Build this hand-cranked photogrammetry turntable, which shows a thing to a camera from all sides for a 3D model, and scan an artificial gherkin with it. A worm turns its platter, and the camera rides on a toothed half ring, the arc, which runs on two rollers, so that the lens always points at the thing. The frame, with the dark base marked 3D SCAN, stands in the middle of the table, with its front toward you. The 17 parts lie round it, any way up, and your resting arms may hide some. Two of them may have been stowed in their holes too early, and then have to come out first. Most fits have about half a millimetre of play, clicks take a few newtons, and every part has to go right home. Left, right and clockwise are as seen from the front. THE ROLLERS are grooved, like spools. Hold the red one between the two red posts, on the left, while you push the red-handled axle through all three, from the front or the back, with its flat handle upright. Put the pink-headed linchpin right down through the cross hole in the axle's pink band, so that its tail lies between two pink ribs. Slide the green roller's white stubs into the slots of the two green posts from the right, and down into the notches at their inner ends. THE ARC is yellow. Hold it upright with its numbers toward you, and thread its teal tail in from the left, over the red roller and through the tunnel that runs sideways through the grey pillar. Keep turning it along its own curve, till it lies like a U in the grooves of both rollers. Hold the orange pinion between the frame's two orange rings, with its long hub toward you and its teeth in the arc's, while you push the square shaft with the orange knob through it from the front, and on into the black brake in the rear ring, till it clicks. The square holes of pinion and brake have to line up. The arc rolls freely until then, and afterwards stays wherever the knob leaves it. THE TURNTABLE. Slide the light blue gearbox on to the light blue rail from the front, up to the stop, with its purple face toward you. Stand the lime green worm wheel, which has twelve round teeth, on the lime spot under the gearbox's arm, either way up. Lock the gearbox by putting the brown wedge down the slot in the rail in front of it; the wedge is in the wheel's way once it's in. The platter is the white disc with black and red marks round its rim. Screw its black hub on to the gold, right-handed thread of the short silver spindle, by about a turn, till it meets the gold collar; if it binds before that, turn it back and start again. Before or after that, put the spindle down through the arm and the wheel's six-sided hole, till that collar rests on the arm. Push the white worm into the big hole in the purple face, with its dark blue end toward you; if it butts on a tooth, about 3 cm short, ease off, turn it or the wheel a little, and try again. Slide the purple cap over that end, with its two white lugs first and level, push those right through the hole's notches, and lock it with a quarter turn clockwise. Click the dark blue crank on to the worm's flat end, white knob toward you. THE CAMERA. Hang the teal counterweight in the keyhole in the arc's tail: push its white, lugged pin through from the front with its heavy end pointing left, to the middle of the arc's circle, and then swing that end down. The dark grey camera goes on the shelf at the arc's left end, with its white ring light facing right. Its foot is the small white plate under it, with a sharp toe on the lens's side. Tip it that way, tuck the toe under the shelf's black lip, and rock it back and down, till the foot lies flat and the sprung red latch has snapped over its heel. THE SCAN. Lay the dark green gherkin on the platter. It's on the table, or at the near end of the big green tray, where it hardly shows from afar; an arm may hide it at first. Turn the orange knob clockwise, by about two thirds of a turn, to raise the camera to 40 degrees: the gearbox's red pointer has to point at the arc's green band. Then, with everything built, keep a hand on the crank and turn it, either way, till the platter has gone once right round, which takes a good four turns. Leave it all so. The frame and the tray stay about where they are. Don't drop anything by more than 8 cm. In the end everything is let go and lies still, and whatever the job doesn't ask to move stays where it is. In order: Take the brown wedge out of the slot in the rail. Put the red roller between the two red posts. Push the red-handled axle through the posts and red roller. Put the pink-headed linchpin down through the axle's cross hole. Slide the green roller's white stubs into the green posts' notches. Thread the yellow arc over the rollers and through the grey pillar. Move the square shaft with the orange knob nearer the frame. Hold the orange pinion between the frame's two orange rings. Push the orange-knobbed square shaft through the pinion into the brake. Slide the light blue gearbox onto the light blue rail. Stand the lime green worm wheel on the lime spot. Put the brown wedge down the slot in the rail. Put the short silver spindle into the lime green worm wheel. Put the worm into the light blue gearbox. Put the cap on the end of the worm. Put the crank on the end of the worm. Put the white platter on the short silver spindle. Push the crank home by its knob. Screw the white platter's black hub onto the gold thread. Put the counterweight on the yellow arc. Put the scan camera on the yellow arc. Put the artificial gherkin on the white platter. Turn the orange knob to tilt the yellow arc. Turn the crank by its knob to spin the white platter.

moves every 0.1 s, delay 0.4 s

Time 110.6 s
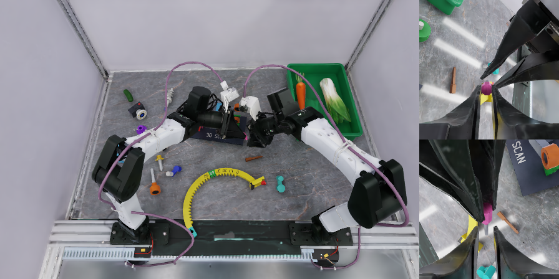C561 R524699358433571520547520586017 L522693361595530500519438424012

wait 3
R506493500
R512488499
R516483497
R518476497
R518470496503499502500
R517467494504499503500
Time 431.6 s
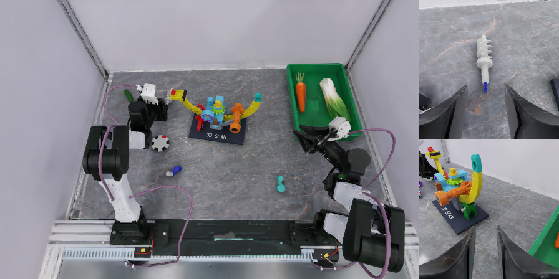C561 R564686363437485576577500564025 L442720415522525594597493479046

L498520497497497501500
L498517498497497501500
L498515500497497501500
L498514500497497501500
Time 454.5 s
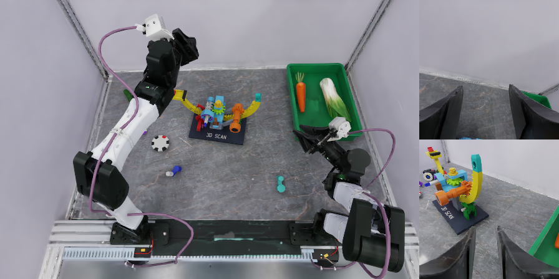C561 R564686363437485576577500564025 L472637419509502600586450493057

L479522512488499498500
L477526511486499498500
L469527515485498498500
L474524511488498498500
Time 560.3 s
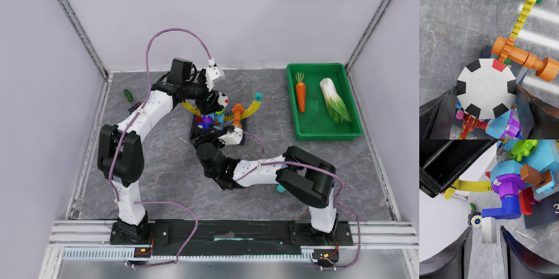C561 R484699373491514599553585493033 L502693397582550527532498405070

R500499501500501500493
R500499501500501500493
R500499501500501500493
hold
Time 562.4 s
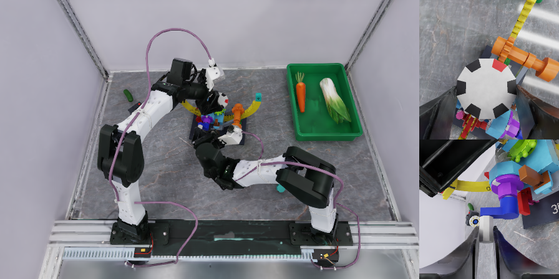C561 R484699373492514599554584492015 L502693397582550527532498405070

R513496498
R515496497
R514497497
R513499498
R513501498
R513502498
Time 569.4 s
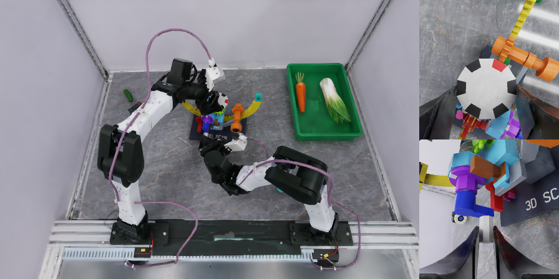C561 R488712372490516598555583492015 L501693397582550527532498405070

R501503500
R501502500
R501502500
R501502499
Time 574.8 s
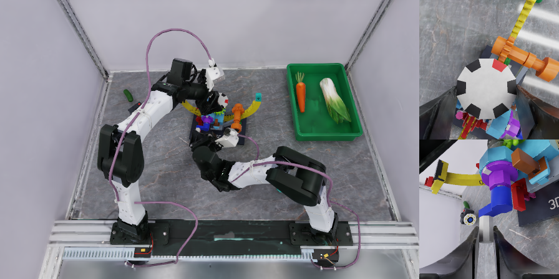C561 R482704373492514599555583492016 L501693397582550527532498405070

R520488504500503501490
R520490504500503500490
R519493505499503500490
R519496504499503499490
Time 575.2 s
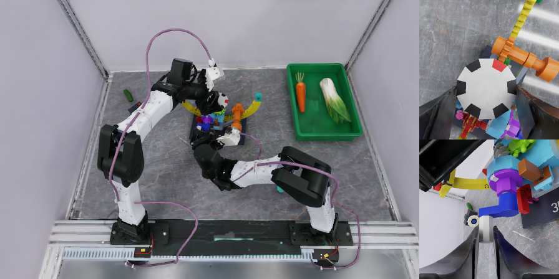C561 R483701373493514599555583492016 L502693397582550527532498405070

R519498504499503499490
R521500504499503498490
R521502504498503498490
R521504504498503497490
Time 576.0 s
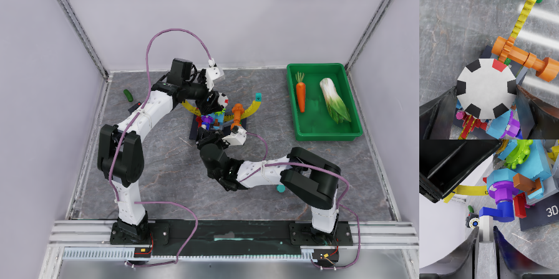C561 R488698372493513599554584492016 L502693397582550527532498405070

R519513503497502495490
R518515503497501494490
R518516503497501494490
R518518502496501493490
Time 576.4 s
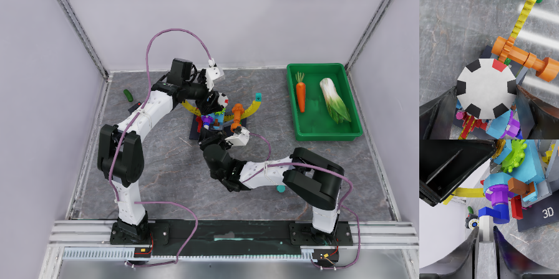C561 R490699372493513599553584492016 L502693397582550527532498405070

R517519502496500493490
R516520502496500493490
R516522501496500493490
R513521501496499493490
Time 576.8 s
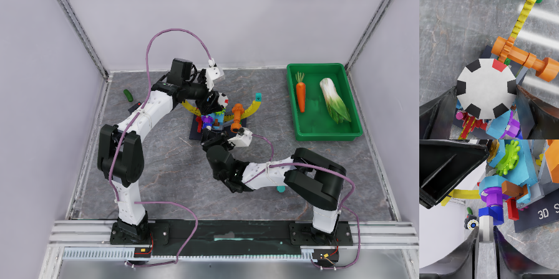C561 R492700371493513599553585493016 L502693397583550527532498405070

R511521501496499493490
R509519501497499495490
R508516501497499496490
R505516500498499496490
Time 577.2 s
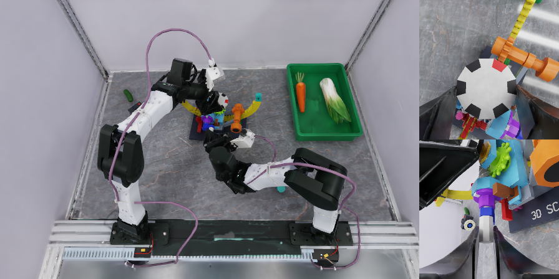C561 R494703371494514599555583492016 L502693397583549527532498405070

R504518499497498496490
R503520498497498496490
R502521496497497496490
R501519496497497496490
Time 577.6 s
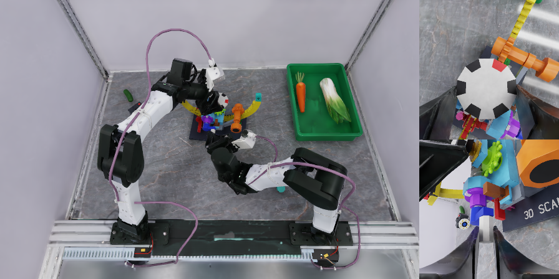C561 R495704371493515599555583492015 L502693397583549527532498405070

R499518496498497497490
R497521496497497497490
R496522496497496497490
R496519496497496497490
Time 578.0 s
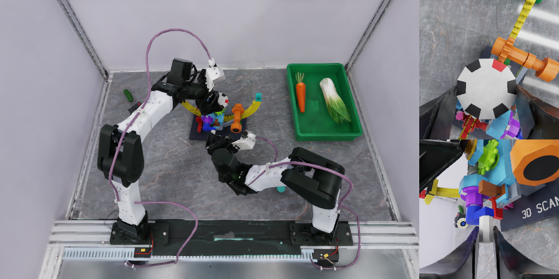C561 R495706371492515599555583492015 L502693397583549527532498405070

R495518496498496497490
R492517496498496498490 L499502500
R491516496498496498490
R491515497498497498490
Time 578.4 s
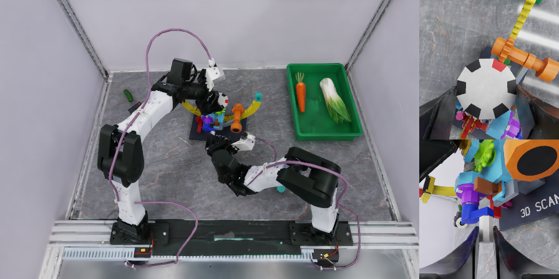C561 R495708371492515599555583492015 L502693397583549527532498405070

R489512498498497498490
R488510499498498499490
R487508500
R488507500
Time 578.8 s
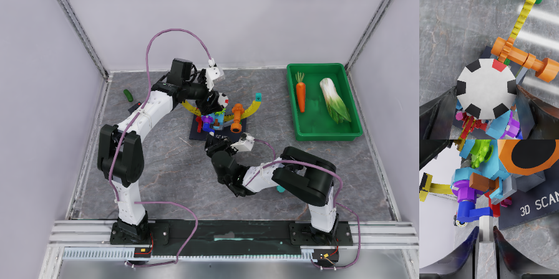C561 R494710371491514599554584493015 L502693397583549527532498405070

R488506501499499499490
R487505502499500499490 L499502500
R486505503
R489504502
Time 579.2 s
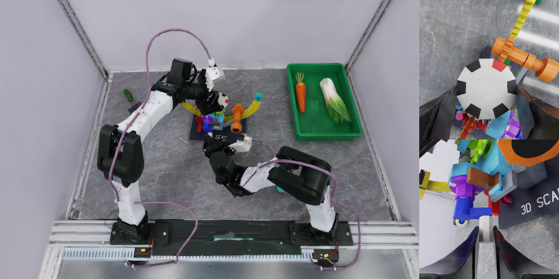C561 R492711372491514599554584493015 L502693397583549527532498405070

R493502501
R493502501
R494502501
R494502501
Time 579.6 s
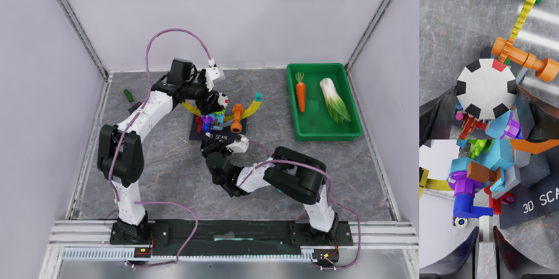C561 R490712372492513599554584493015 L502693397583549527532498405070

R495502500
R496501500
R497501500
R497501500
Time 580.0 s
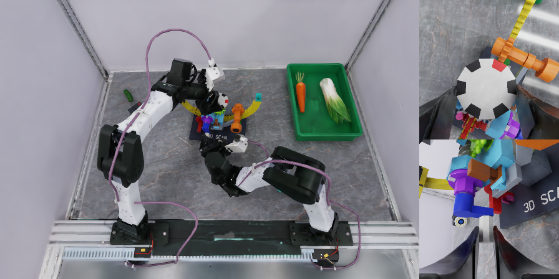C561 R489712372492514599554584493015 L502693397583549527532498405070

R497501499
R495500499499498501490
R492499498500498502490
R490498498500497503490
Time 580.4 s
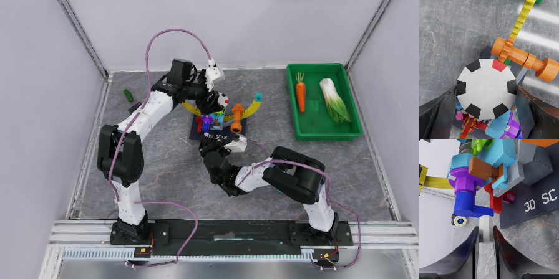C561 R489712372492514599555583492015 L502693397583549527532498405070

R488497498500496503490
R486496498500496504490
R485495497500495504490
R485493498500496505490
R485491498500496505490
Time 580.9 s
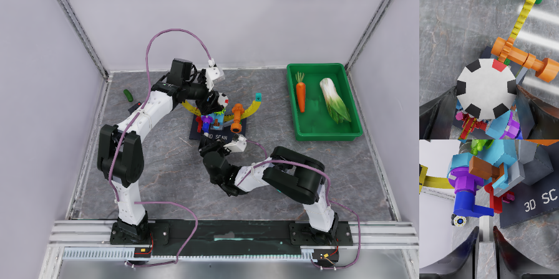C561 R488712372493514599555583492015 L502693397583549527532498405070

R483489498501496505490
R483488499501496506490
R485487499501497506490
R486486499501498506490
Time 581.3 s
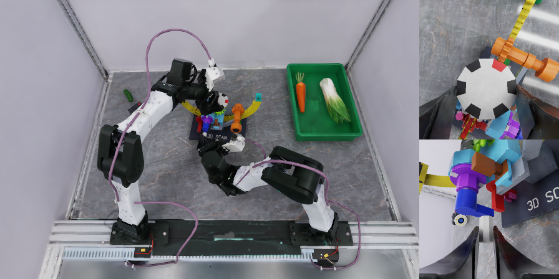C561 R487712373492515599555583492016 L502693397583549527532498405070

R488485499502498505490
R488484500502499506490
R489483500502499506490
R489483500502499506490
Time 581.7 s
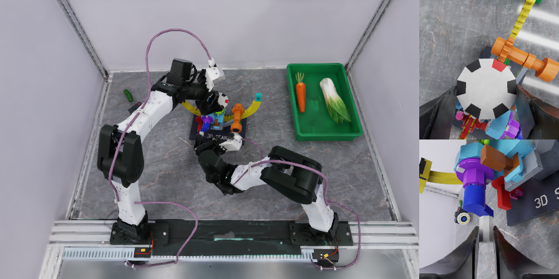C561 R484711373491515599554584493016 L502693397583549527532498405070

R489480501502499506490
R490479501502499506490
R492479501502499506490
R492477502502499507490
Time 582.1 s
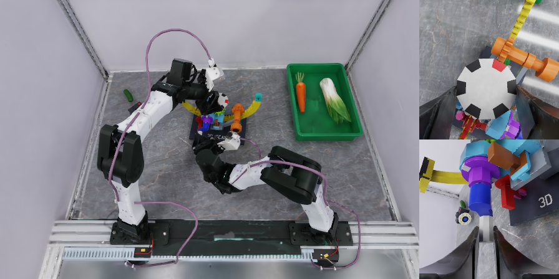C561 R483710373492515599554583492016 L502693397583549527532498405070

R493475503503499507490
R495472504503500508490
R496470504503500508490
R496468504503500508490
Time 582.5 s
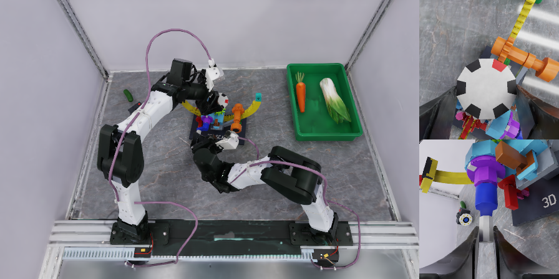C561 R482709373493515599555583491016 L502693397583549527532498405070

R496468504503499508490
R499467503503499508490
R501465504503500508490
R503464504503500508490
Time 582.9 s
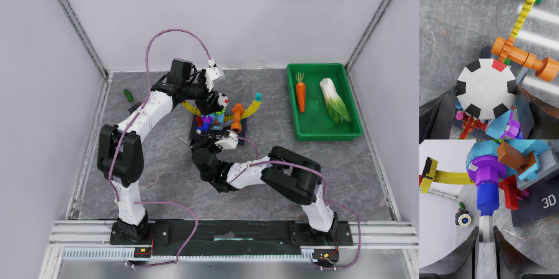C561 R482709373494515599556582491016 L502693397583549527532499405070

R504463504504501508490
R506464504504501508490
R509464504504502508490
R512464504504503508490
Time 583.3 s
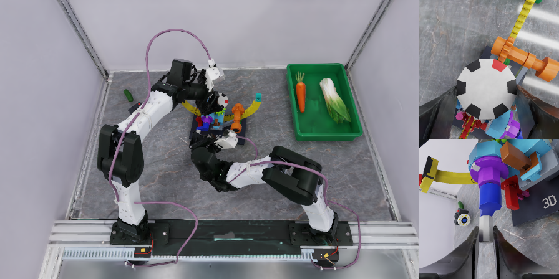C561 R481708373494516598558581490016 L502693397583549527532499405070

R514464504504503507490
R517466504504504507490
R519471504503504506490
R522471504504505506490
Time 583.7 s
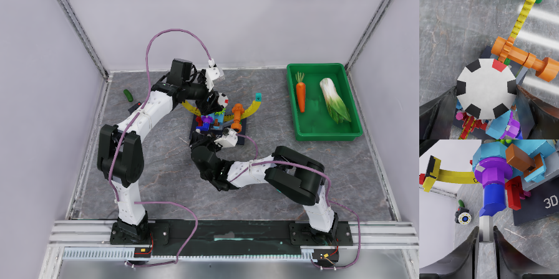C561 R481707373492517598558581491016 L502693397583549527532499405070

R525471503504506506490
R527472502504506506490
R500500500500500500490
R500500500500500500490
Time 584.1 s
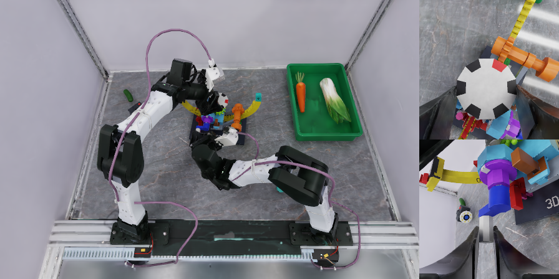C561 R482705373490518598559580491016 L502693397583549527532499405070

hold
R502496501
R502495501
R501494501
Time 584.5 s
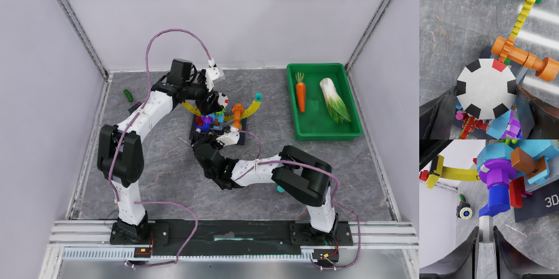C561 R482706373487520597560580491016 L502693397583549527532499405070

R500492502503502504490
R498490502504503507490
R497487502506504509490 L500499500
R496485503507505511490
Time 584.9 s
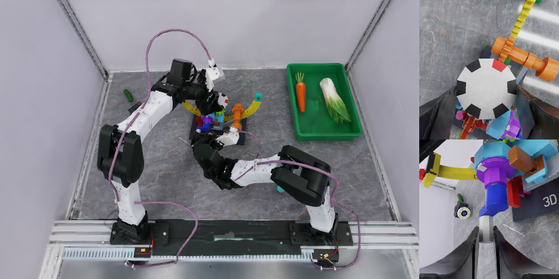C561 R482706373488520597560580491016 L502693397583549527532499405070

R495482504507506513490
R496479504507505512490
R497476504506504511490
R498474504505503510490
R498473504505503509490
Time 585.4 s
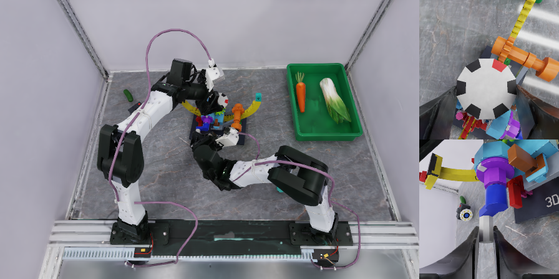C561 R481706373490517598557582492016 L501693397583549527532499405070

R498473504505503509490
R500471505505504509490
R502470506505504509490
R504468507504504508490
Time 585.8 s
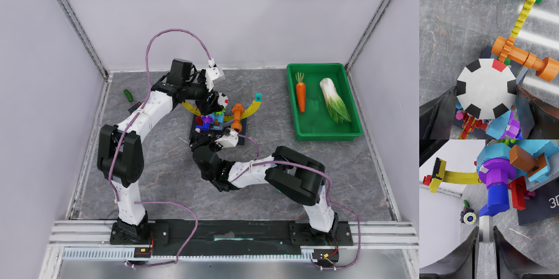C561 R481706373491515599555583492016 L501693397583549527532499405070

R505468506504504508490
R505469505504503507490
R507468505504503507490
R510467505504504507490
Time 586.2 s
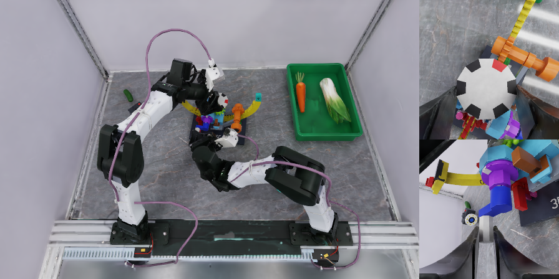C561 R481705373492514599554584492016 L501693397583549527532498405070

R512466505504504506490
R513467505504504506490
R515468505503504506490
R518471504503504505490
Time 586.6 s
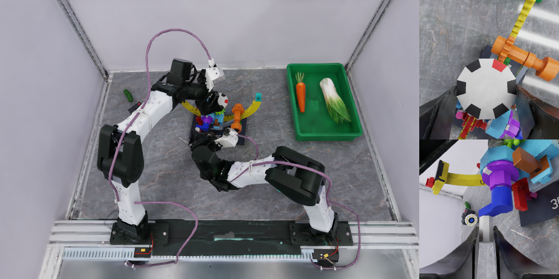C561 R481704373493514599555583492016 L501693397582550527532498405070

R520473504503504504490
R520476504503504504490
R520480503502503503490
R521484502502503502490
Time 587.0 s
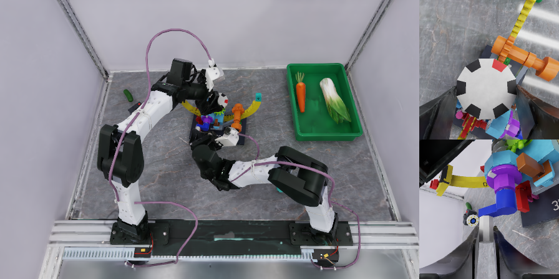C561 R482702373493514599555583492016 L501693397582550527532498405070

R522485501501502502490
R523486500501502502490
R522489499
R519492499501501502490
